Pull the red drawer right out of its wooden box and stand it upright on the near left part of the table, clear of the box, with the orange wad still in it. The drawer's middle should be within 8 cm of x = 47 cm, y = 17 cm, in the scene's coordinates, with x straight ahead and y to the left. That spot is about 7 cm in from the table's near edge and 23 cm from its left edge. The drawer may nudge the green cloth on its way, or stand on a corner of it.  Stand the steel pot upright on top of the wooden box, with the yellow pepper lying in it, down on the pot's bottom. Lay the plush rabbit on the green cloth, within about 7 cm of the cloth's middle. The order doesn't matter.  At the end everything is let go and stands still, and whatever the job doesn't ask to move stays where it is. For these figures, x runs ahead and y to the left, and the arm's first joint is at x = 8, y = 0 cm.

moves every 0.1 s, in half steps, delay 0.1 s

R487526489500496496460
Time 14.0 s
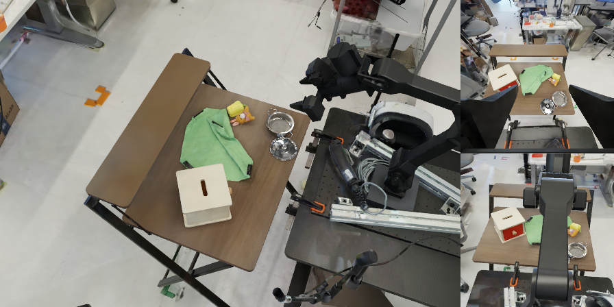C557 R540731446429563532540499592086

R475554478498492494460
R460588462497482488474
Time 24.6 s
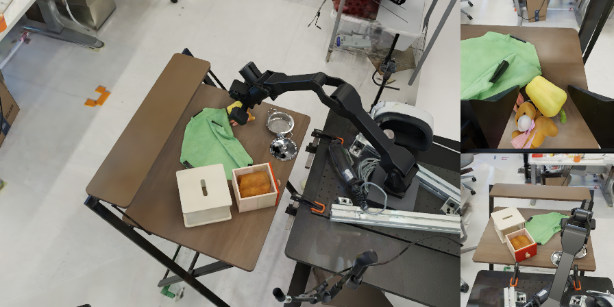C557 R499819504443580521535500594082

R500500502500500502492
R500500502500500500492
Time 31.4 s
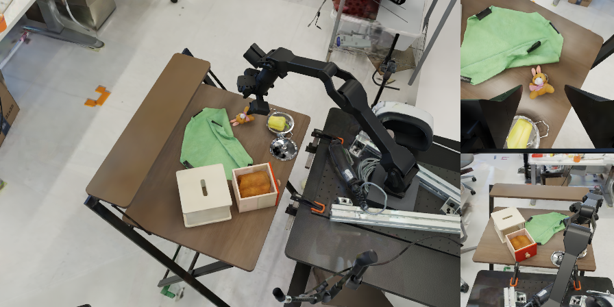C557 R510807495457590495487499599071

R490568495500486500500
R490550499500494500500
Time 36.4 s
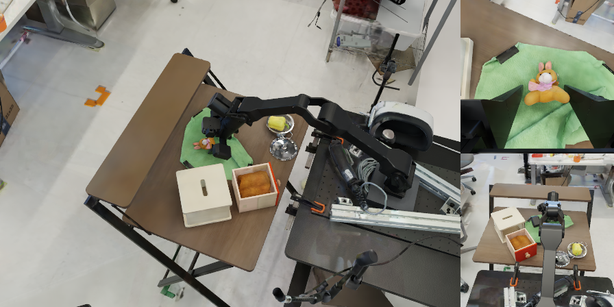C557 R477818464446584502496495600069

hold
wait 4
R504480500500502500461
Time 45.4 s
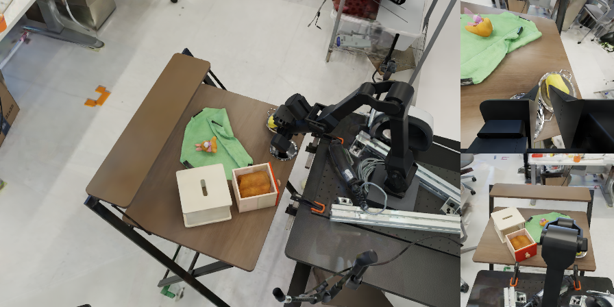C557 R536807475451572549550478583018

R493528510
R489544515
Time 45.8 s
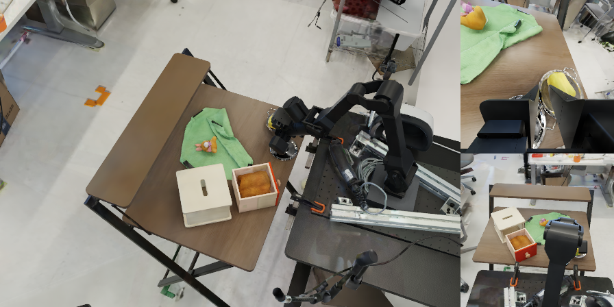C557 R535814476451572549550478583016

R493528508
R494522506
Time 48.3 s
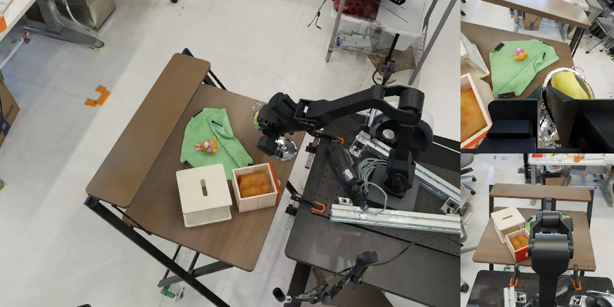C557 R518788457445573541538478590007

R426474404500484502500
R428474406500486502500
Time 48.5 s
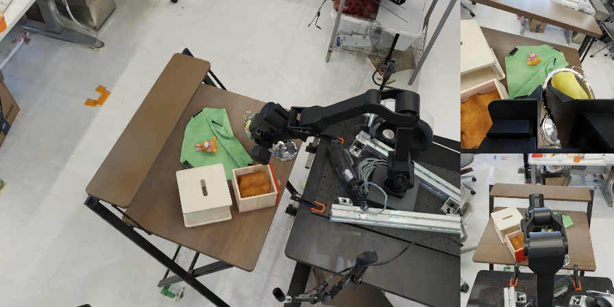C557 R511786447443573538533478592007

R428472404500486502500
R428472404500486502500
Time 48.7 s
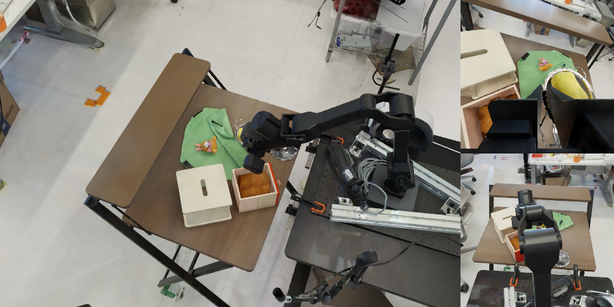C557 R502783435441573535528478594007

R428474404500484502500
R428474406500486502500
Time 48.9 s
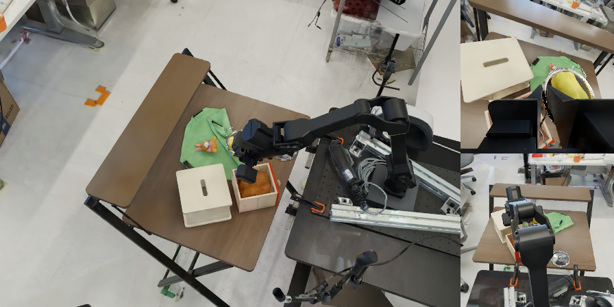C557 R497782428439573532524478595007

R430474404500486502500
R428480406500488502500
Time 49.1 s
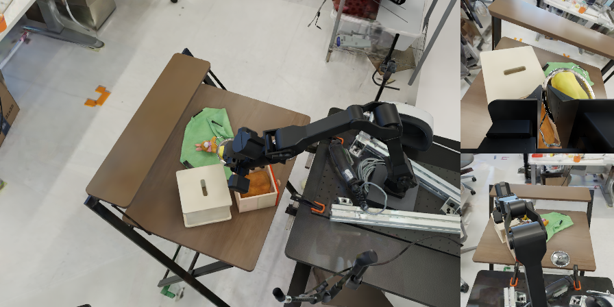C557 R490780418438573529519478596007

R426486406500488502500
R429514422500490500500
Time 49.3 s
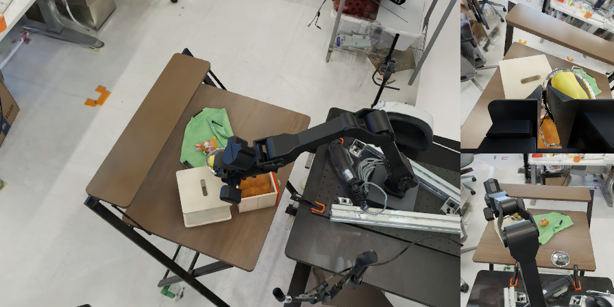C557 R483779409436572526515478596007

R434530438500490502500
R454542465500494502500
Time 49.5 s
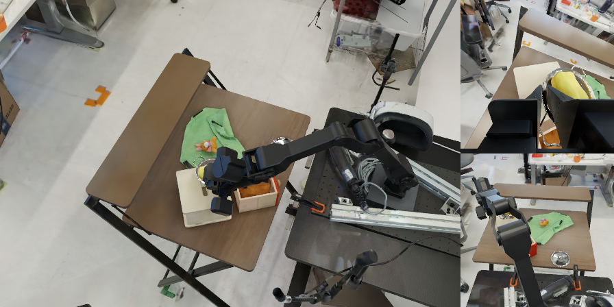C557 R476781401435573524511478597007

R471544486500496502500
R482534497
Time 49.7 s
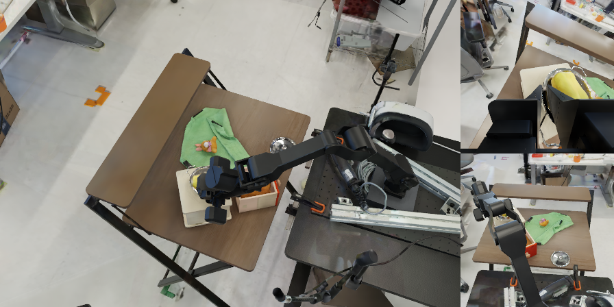C557 R472786398435573523510478597007

R486524503
R492508502
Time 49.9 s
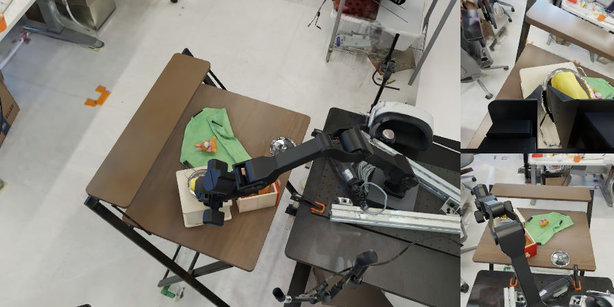C557 R471790398435572523509478597007

R496498500
hold
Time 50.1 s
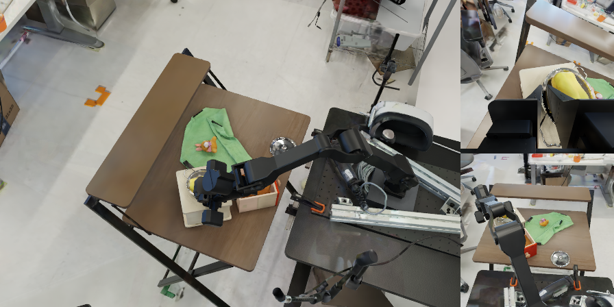C557 R470791398434572523509478597006

hold
R500500498500498500514
R500500500500500500512
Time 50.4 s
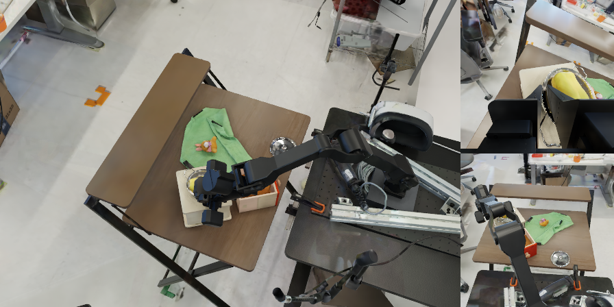C557 R470791398434572523509478597008

R510476495500500500507
R518452493
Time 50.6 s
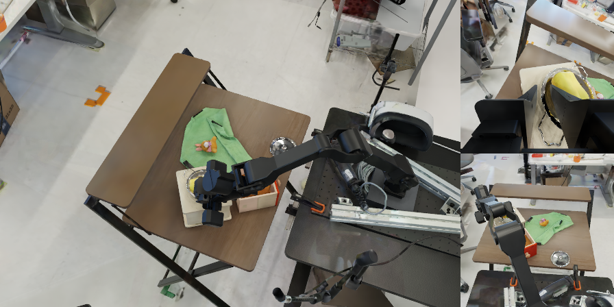C557 R470791398435572522509478597019

R525432490
R529426490
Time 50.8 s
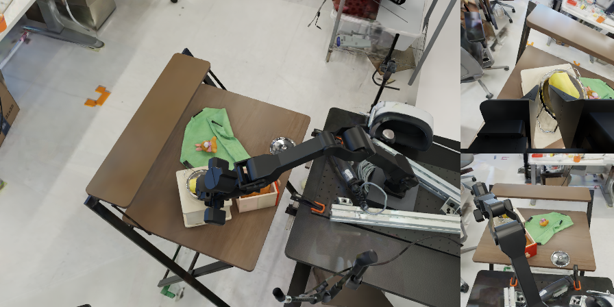C557 R472785398434572522509478597016

R520454493
R506484498
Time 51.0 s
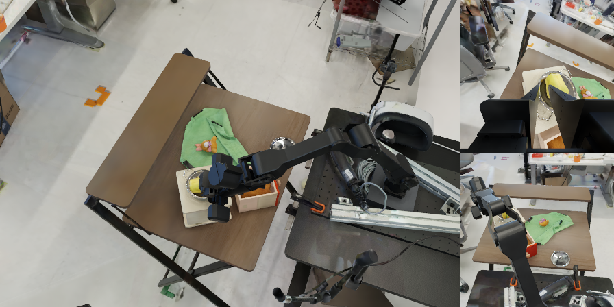C557 R475778397434572522509478597016

hold
hold
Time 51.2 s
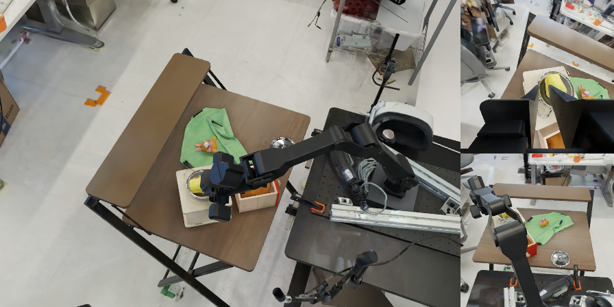C557 R475778396434572522509478597016

hold
hold
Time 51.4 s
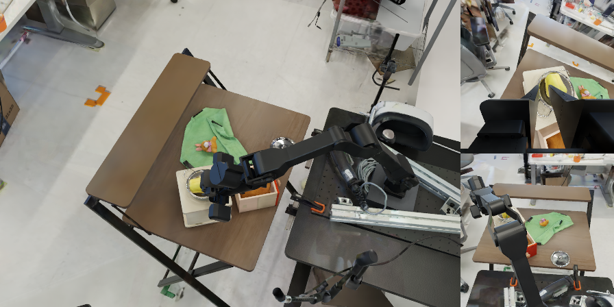C557 R475778396434572522509478597016

R524488501500500500540
R546484503500500500540
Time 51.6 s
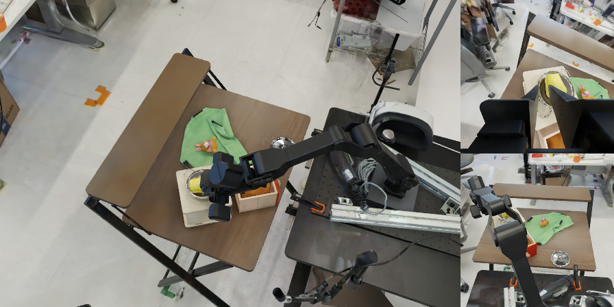C557 R476777397434572522509478597023

R574474505500500498540
R591466506500500500534
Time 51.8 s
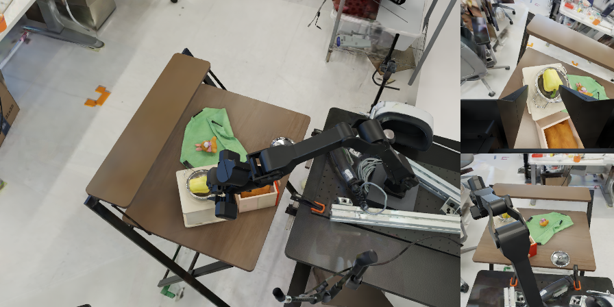C557 R481775397435572522509478597058

R583470507500500500521
R566478504500500500505
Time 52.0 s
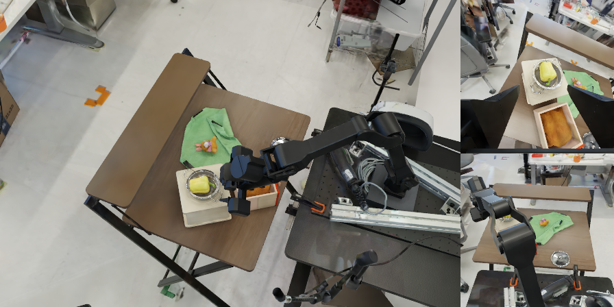C557 R490771398434572522509478597084

R534488502
R512496499
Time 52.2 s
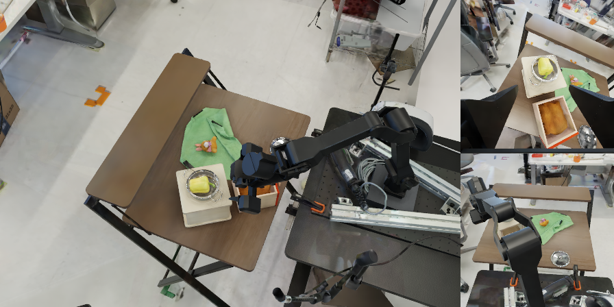C557 R496768398434572522509478597086

hold
hold
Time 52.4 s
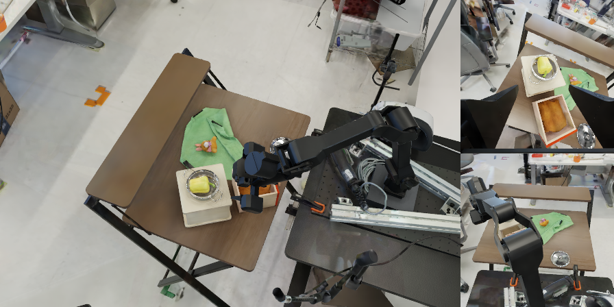C557 R496768398434572522509478597086

hold
hold
